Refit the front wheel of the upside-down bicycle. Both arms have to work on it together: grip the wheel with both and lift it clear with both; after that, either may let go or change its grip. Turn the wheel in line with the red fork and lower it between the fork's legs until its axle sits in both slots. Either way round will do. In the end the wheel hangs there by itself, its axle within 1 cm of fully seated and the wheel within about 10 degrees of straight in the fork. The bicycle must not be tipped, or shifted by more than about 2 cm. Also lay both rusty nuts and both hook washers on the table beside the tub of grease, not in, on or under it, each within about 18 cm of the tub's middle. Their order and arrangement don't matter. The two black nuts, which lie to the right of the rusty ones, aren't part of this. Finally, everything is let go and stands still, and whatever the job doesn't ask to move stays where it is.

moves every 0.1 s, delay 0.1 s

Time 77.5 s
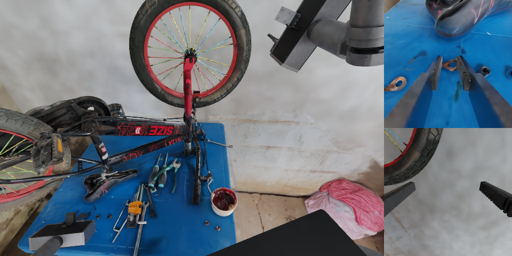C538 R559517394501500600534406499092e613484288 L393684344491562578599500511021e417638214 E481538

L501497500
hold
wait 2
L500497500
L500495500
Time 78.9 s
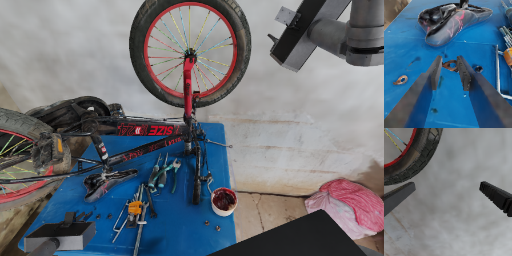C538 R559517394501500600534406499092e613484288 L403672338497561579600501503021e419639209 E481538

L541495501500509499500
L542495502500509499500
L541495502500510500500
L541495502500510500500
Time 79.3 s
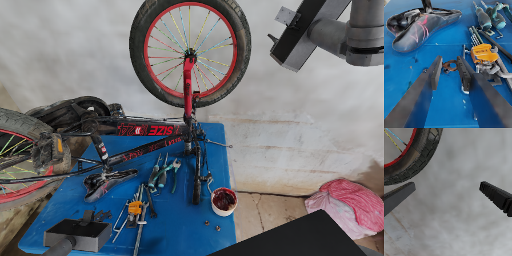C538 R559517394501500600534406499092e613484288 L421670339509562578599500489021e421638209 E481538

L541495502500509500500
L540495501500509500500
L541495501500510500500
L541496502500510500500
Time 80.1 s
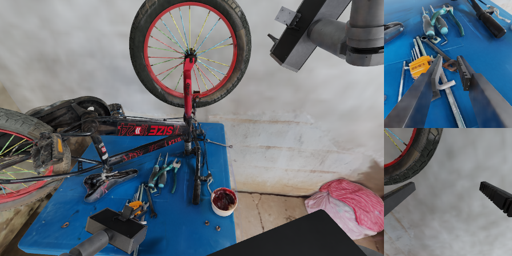C538 R559517394501500600534406499092e613484288 L457668340531562572592500460021e424638216 E481538

L541503502500510500500
L540505501500511500500
L540504502500511499500
L540504502500510499500
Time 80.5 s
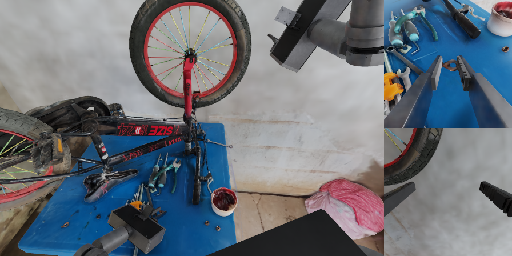C538 R559517394501500600534406499092e613484288 L474671340542562566584500446021e424637222 E481538

L541503502501510500500
L541504501500510500500
L540504502500510500500
L540505502500510500500
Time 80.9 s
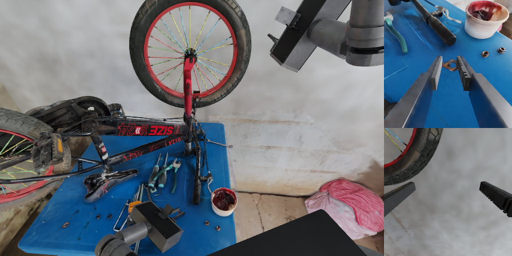C538 R559517394501500600534406499092e613484288 L492673341552562558575500434021e426635230 E481538

L536508505500508500500
L532512507500506500500
L524516508500504500500
L518517510
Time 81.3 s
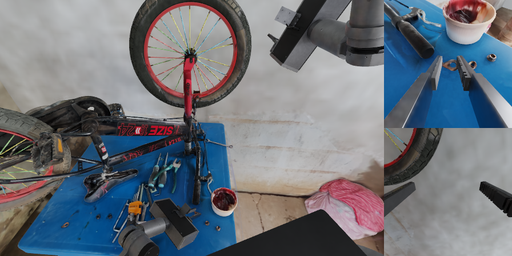C538 R559517394501500600534406499092e613484288 L507678343558562552567500425021e429631239 E481538

L511514508
L506511505
L503507502
L501503501
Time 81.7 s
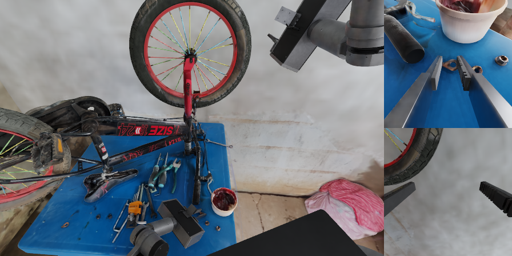C538 R559517394501500600534406499092e613484288 L512685345559562551566500425021e432629243 E481538

L500501501500500500514
L500500500500500500513
L500499500500500500506
hold
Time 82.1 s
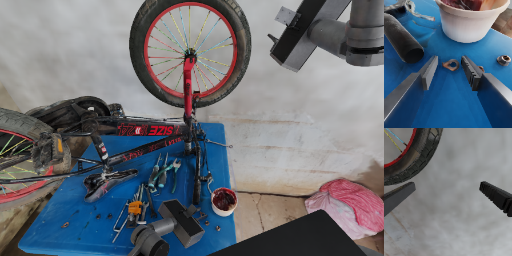C538 R559517394501500600534406499092e613484288 L512685346559562552566500425034e432629243 E481538

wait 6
L498496498
L496492497
L490486494500499500500
L484482491500498500500
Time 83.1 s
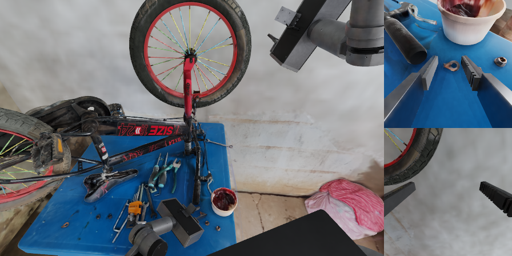C538 R559517394501500600534406499092e613484288 L510682345559562552566500425034e431630241 E481538

L473482491500494500500
L463483491500490500500
L454487492500486500500
L448492493500483500500
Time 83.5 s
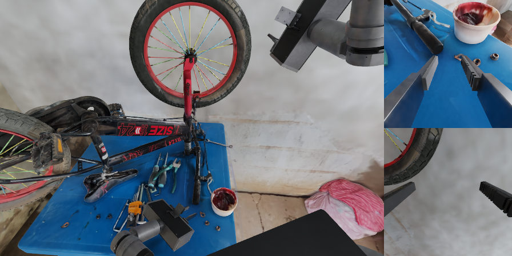C538 R559517394501500600534406499092e613484288 L497674342553562559574500433034e429634231 E481538

L445494493500482500500
L445494493499482500500
L445495493499482500500
L444493493500482500500
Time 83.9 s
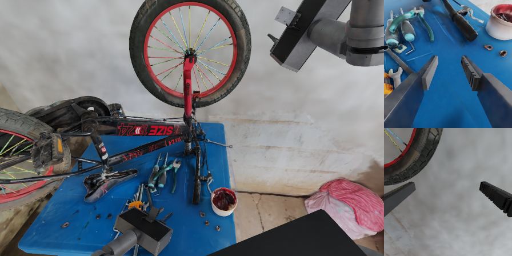C538 R559517394501500600534406499092e613484288 L474671339535562571590500455034e431636217 E481538

L445494493500482500500
L445494493500482500500
L446496493500482500500
L446498493500482500500
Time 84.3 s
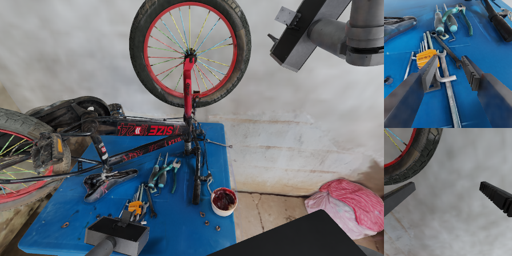C538 R559517394501500600534406499092e613484288 L449668337514561578598500482034e436635207 E481538

L445501493499482500500
L444503492499481500500
L446503492500481500500
L446504493500482500500
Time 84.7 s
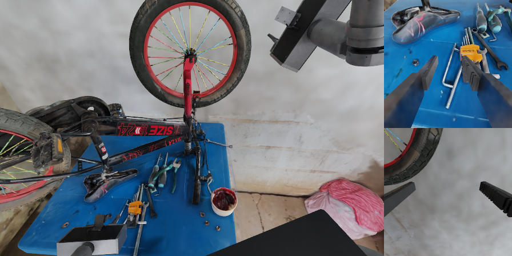C538 R559517394501500600534406499092e613484288 L425668334492562578599500510034e442633204 E481538

L445504493500482501500e503498505
L445504492500482501500e500499507
L445504493500482500505
L446504494500482500505
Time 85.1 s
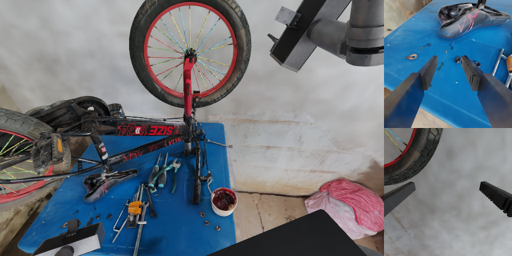C538 R559517394501500600534406499092e613484288 L400671330470562573593500538035e444632206 E481538

L452507496500485500500
L460510500500488500500e485505513
L472512504500492500500e481507510
L481512506500496501500
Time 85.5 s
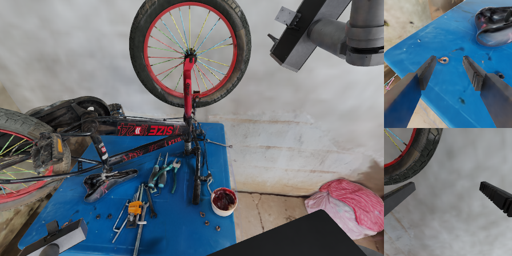C538 R559517394501500600534406499092e613484288 L382675329456562565582500557038e443632213 E481538

L490511506
L495507505
L498503502
hold
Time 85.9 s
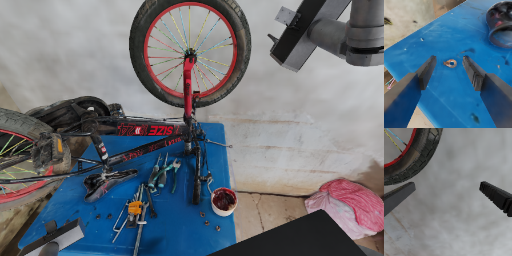C538 R559517394501500600534406499092e613484288 L377679331454562563581500559038e439633215 E481538

hold
hold
L500503502500499500500
L499507503500498500500
L496508504500498500500
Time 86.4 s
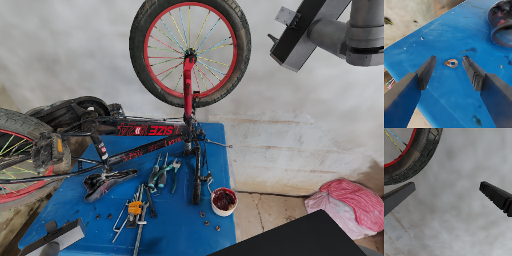C538 R559517394501500600534406499092e613484288 L377680331453562563580501560038e439633216 E481538

L495509506500498500500
L495508507
L495506507e488503504
L498504504e490503500
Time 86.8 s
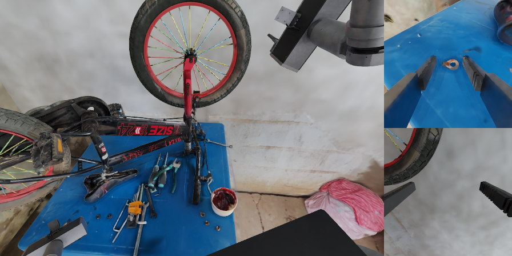C538 R559517394501500600534406499092e613484288 L375684333451562562579500562038e438633219 E481538

L499504499
L501503499
L501502499
hold
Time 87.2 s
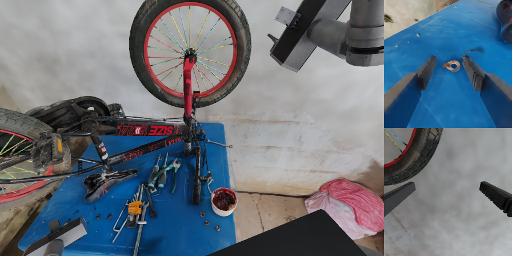C538 R559517394501500600534406499092e613484288 L374685334451562562579501562038e436634219 E481538

hold
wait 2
L500500500500500500495
L500499500500500500495
L500499500500500500493
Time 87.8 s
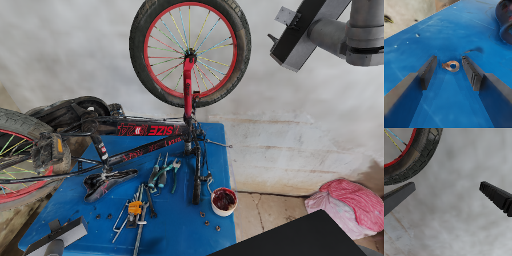C538 R559517394501500600534406499092e613484288 L375685334451561562579500562036e436634219 E481538

L500500500500500500493
L500500500500500500493
L500499500500500500493
L500499500500500500493
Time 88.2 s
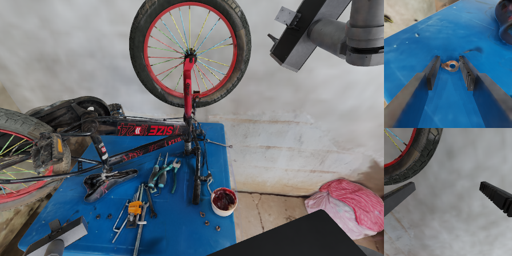C538 R559517394501500600534406499092e613484288 L375685334451561562579500562026e436634219 E481538

L500499500500500500493
L500500500500500500493
L500500500500500500493
L500499500500500500495
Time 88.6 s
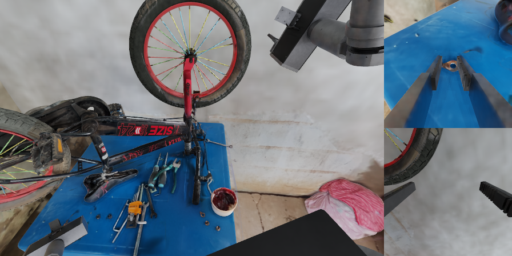C538 R559517394501500600534406499092e613484288 L375685334451561562579500561021e436634219 E481538

L500500500500500500495
L500500500500500500506
hold
hold
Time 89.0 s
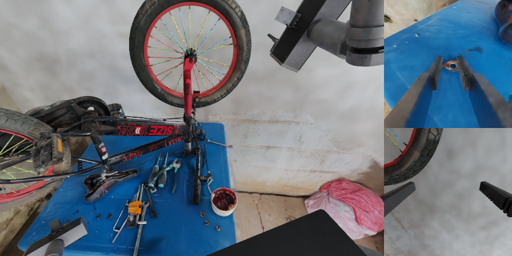C538 R559517394501500600534406499092e613484288 L375685334451561562579500561021e436634219 E481538

hold
L500497500
L500494500
L500490500
L500486500
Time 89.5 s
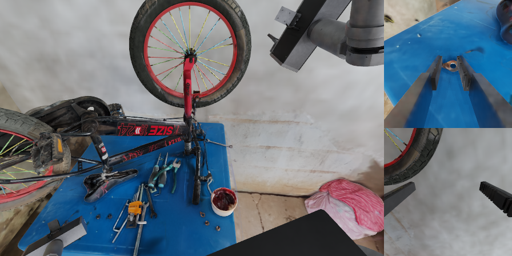C538 R559517394501500600534406499092e613484288 L374684334451562562579501562021e436634219 E481538

L501486500
L501488500
L500494500
hold
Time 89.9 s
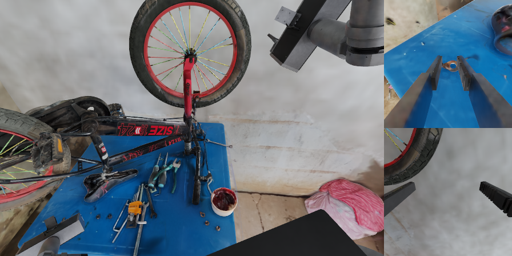C538 R559517394501500600534406499092e613484288 L374679334451562562579501562021e437634219 E481538

hold
hold
L505498500500501500500
L510497500500503500500
L519496499500506500500
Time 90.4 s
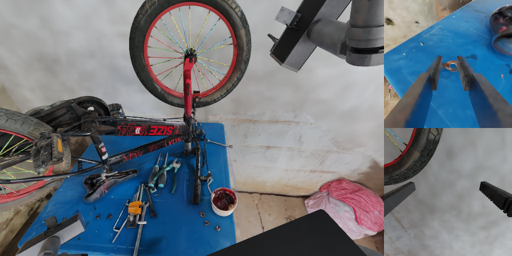C538 R559517394501500600534406499092e613484288 L376678334452562562580501561021e437634218 E481538

L526496499500509500500
L533495498500511500500
L538493498500512500500
L539494498500513500500
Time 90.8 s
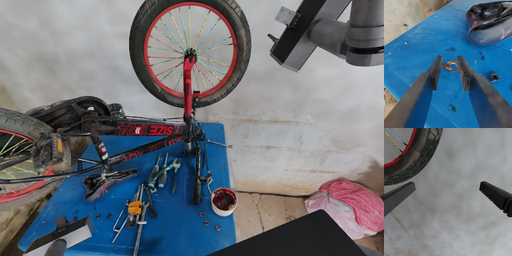C538 R559517394501500600534406499092e613484288 L388676334461561569588501548021e438634213 E481538

L539494498500513499500
L540493498500513499500
L540492498500513500500
L539493498500512500500
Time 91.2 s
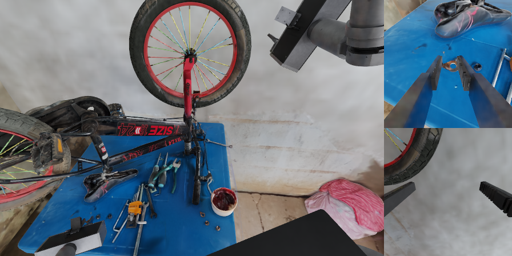C538 R559517394501500600534406499092e613484288 L406673333476562575595500530021e436635206 E481538

L539493498500512500500
L539493498500513500500
L538493498500513500500
L539493498500513500500
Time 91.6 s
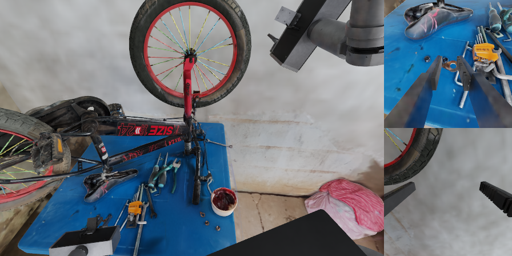C538 R559517394501500600534406499092e613484288 L423670333491561578599501511021e434636202 E481538

L539493498500513500500
L539495499500513500500
L539498499500513500500
L539500500500514500500
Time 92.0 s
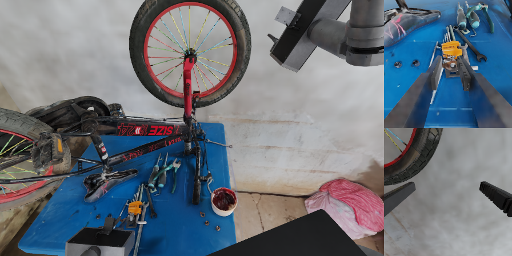C538 R559517394501500600534406499092e613484288 L440668332507562578600500491021e429637202 E481538

L539502501500514500500
L538503502500514500500
L539504502500514500500
L540504502500514500500
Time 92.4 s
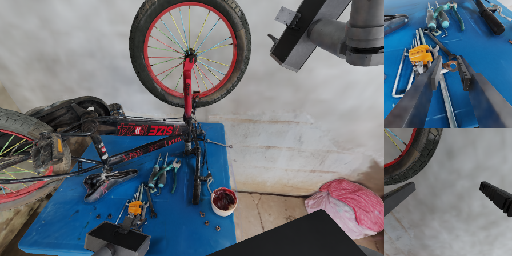C538 R559517394501500600534406499092e613484288 L457669332524562575595500470021e424638207 E481538

L539504502500514500500
L538503502500514500500
L539503502500514500500
L539503502500514500500
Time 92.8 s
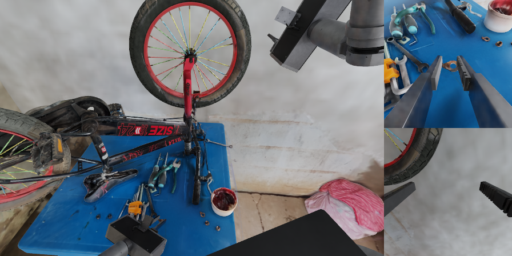C538 R559517394501500600534406499092e613484288 L475671333539562568586500450021e419639215 E481538

L539503502500514500500
L538504502500514499500
L537505503500513499500e507494523
L533508506500510500500e516493519
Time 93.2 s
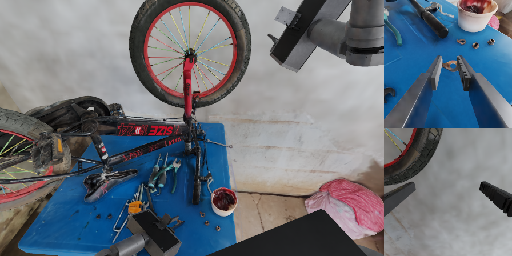C538 R559517394501500600534406499092e613484288 L492674333553562557573500432021e417637226 E481538

L530512507500508500500
L523516508500505500500
L516517511
L510514508e514496504
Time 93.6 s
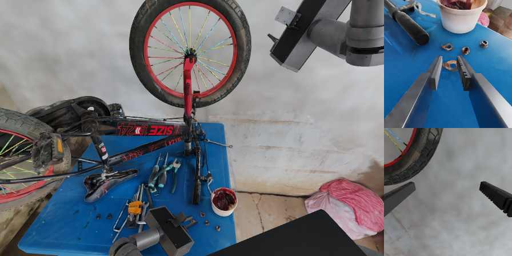C538 R559517394501500600534406499092e613484288 L503681336559562552566500425021e422635234 E481538

L505512504e512497500
L503507502
L501503500
L500501500500501500514
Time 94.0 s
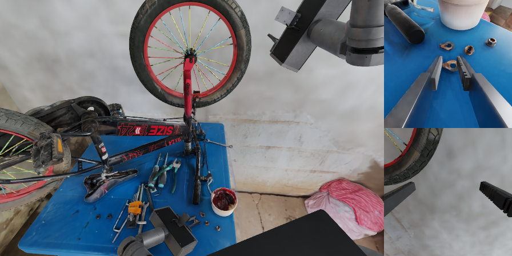C538 R559517394501500600534406499092e613484288 L505684338559562552566500425021e426634235 E481538

L500500500500501500513
L500499500500500500506e503500498
hold
hold
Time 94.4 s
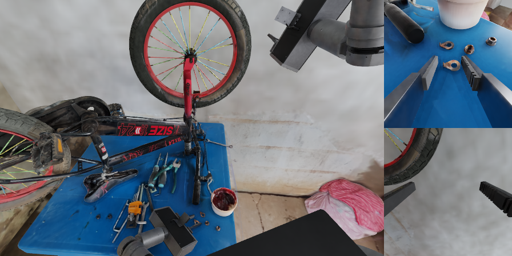C538 R559517394501500600534406499092e613484288 L505685338559562551565500424034e426634235 E481538

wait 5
L499497499
L497494498
L494488495
L492484493
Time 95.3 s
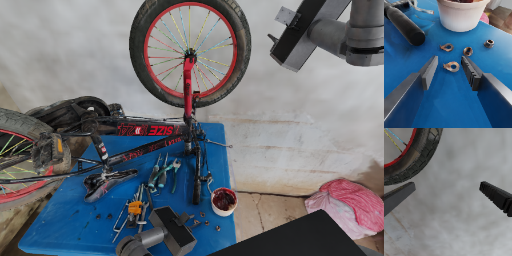C538 R559517394501500600534406499092e613484288 L505682338559562551566500424034e426634234 E481538

L490477491
L489471490e501503488
L489465490e504502490
L489461489
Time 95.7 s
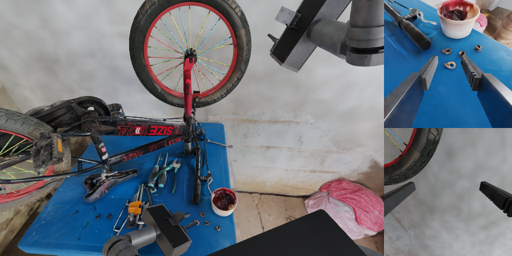C538 R559517394501500600534406499092e613484288 L500672334559562551565500424034e424635231 E481538

L489462491
L491466492
L493476495
L496486497e509499497
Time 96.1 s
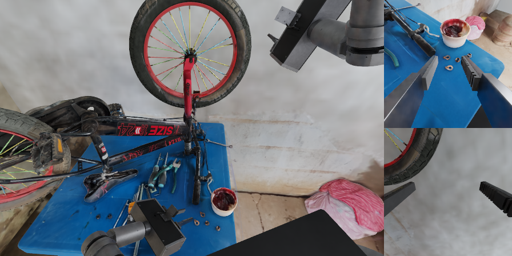C538 R559517394501500600534406499092e613484288 L496656330559562551565500424034e425635230 E481538

L498493498e509499496
L500498499
hold
hold
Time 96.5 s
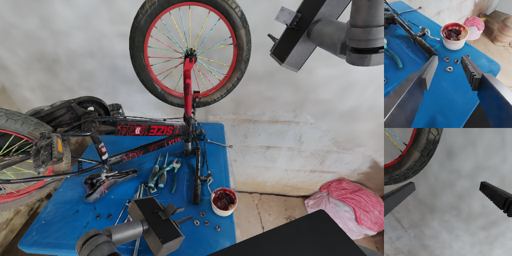C538 R559517394501500600534406499092e613484288 L496653329560562551565500424034e427635230 E481538

hold
hold
hold
hold
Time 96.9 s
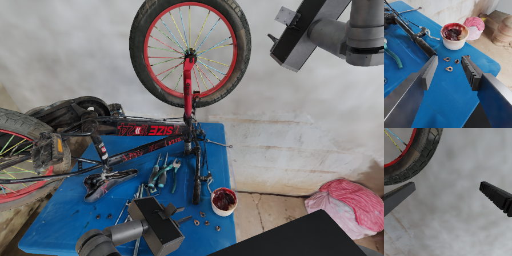C538 R559517394501500600534406499092e613484288 L496653329560562551565500424034e427635230 E481538

hold
hold
hold
hold
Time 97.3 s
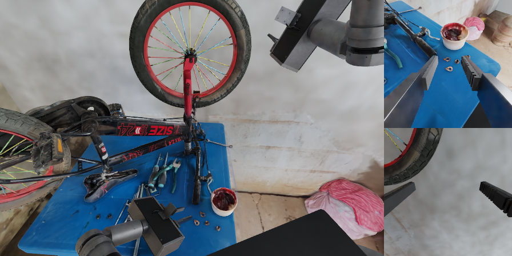C538 R559517394501500600534406499092e613484288 L496653329560562551565500424034e427635230 E481538

hold
hold
hold
hold
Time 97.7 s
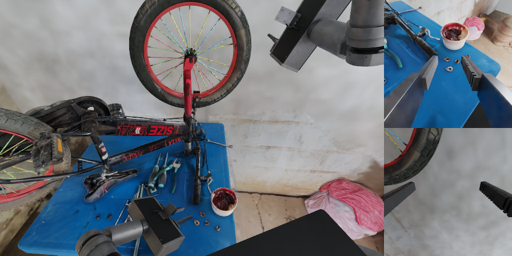C538 R559517394501500600534406499092e613484288 L496653329560562551565500424034e427635230 E481538

done
